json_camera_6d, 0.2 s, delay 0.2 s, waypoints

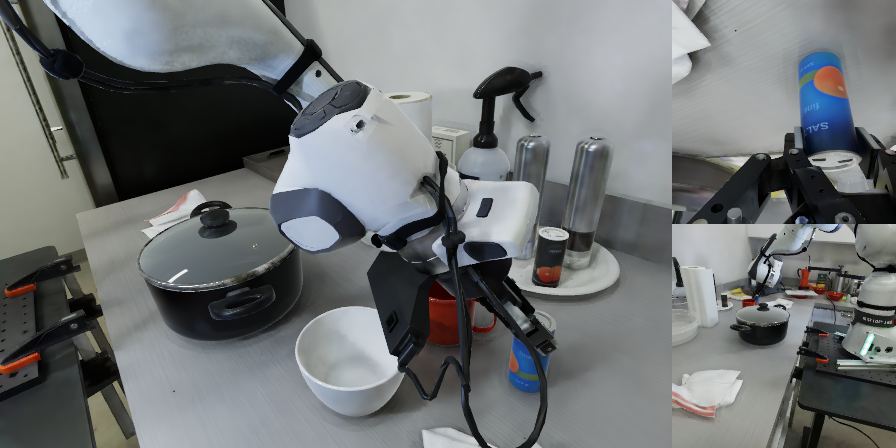R 223 119 437, 68 63 37, -9 -44 90, 41. Camera 396, -9 -89 -44
{"arm": {"position": [0.223, 0.119, 0.437], "rotation": [-0.729, 0.640, 0.243, -0.085, -0.436, 0.896], "gripper": 0.041}}

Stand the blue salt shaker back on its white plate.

{"arm": {"position": [0.214, 0.097, 0.424], "rotation": [-0.729, 0.639, 0.245, -0.084, -0.438, 0.895], "gripper": 0.001}}
